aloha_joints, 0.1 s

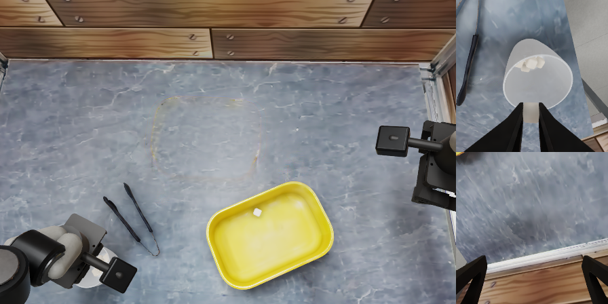R joints -74 66 -78 -97 11 35 -63, 423 -333 207, -1 0 -100, 96 -27 -1, 89. L joints -74 75 -99 -124 -17 23 -62, 270 258 136, -10 15 -98, -91 39 15, 14. Camera 254 -24 777, 33 4 -94, 4 -100 -3
[-1.300, 1.301, -1.734, -2.172, -0.303, 0.401, -1.089, 0.16, -1.289, 1.159, -1.358, -1.695, 0.198, 0.605, -1.105, 0.99]

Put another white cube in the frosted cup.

[-1.319, 1.398, -1.741, -2.200, -0.284, 0.325, -1.069, 0.10, -1.289, 1.159, -1.358, -1.695, 0.198, 0.605, -1.105, 0.99]
